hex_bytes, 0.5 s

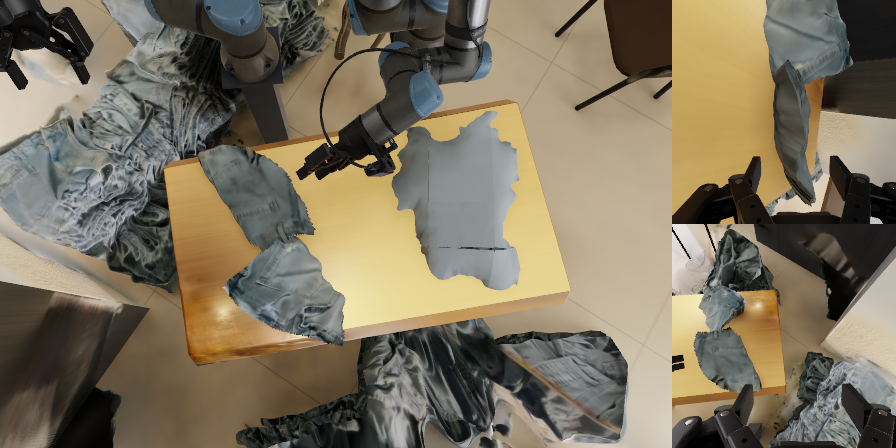R -418 625 323, 3 88 -48, -99 -2 -10, 88. L -56 949 275, -75 53 -40, -47 -85 -24, 74. Camera 1666, 0 98 17, 100 0 0

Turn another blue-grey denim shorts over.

8008008008008008000007EB7FC83D78C7FE7F228A
